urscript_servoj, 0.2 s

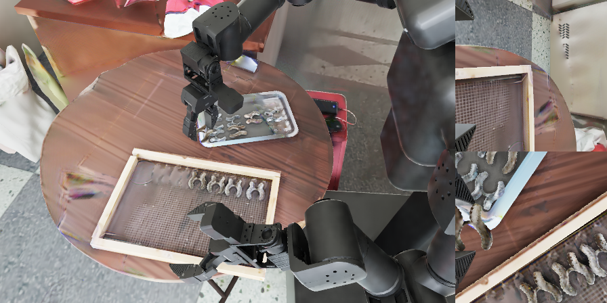R joints -76 -43 90 -96 13 7 82, 480 -143 69, 4 -3 -100, 65 76 0, 54. L joints 3 8 5 -146 -1 82 -17, 480 222 133, 80 -14 -59, -17 -99 2, 108. Camera 347 520 846, 5 -61 -79, -100 -8 0
servoj([-1.3286, -0.7475, 1.5656, -1.6736, 0.2250, 0.1191, 1.4354]) # right
rq_move(127) # right
servoj([0.0526, 0.1374, 0.0896, -2.5396, -0.0101, 1.4314, -0.2906]) # left
rq_move(0) # left

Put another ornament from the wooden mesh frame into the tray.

servoj([-1.3030, -0.8601, 1.5512, -1.7983, 0.2150, 0.2422, 1.4274]) # right
rq_move(153) # right
